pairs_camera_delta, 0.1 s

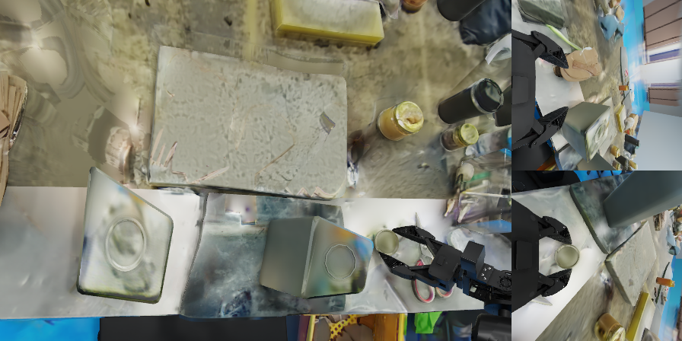R 316 172 985, -72 -30 63, 59 -74 32, 64. L -418 181 532, 7 -64 76, 91 36 21, 92. Camera 894, 29 -19 -94

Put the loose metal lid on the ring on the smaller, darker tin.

R: position x=+1 y=-1 z=-5 rotation rx=+0.2 ry=-0.1 rz=+0.0 grip=-13
